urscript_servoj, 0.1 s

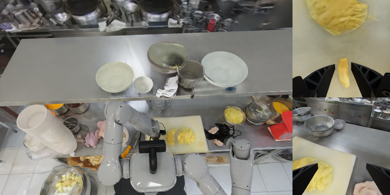R joints 12 57 -6 -129 55 31 48, 257 -418 242, 77 29 -57, 37 -93 2, 89. L joints 142 97 -131 -116 -122 20 3, 262 -61 59, 4 -19 -98, -100 -6 -3, 41. Camera -159 28 1310, 54 -2 -84, -4 -100 -1
servoj([0.2022, 0.9953, -0.1055, -2.2483, 0.9644, 0.5399, 0.8345]) # right
rq_move(2) # right
servoj([2.4714, 1.6988, -2.2812, -2.0283, -2.1208, 0.3545, 0.0471]) # left
rq_move(139) # left

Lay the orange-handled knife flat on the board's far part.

servoj([2.4695, 1.6966, -2.2792, -2.0289, -2.1187, 0.3543, 0.0448]) # left
rq_move(136) # left
